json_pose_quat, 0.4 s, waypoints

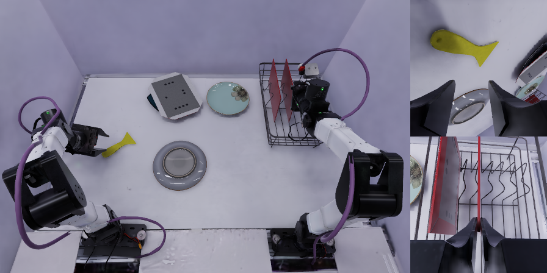R 469 -310 177, 91 -4 -42, 1 -99 12, 3. L 302 394 90, 48 -8 -87, 86 -15 49, 44. Camera -129 14 855, 52 1 -85, 3 -100 1
{"right": {"position": [0.469, -0.310, 0.177], "rotation": [0.048, 0.840, 0.039, 0.538], "gripper": 0.003}, "left": {"position": [0.302, 0.394, 0.090], "rotation": [0.192, 0.740, 0.623, 0.162], "gripper": 0.044}}

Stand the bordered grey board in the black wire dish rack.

{"right": {"position": [0.469, -0.310, 0.176], "rotation": [0.048, 0.840, 0.039, 0.540], "gripper": 0.049}, "left": {"rotation": [0.192, 0.740, 0.624, 0.161]}}
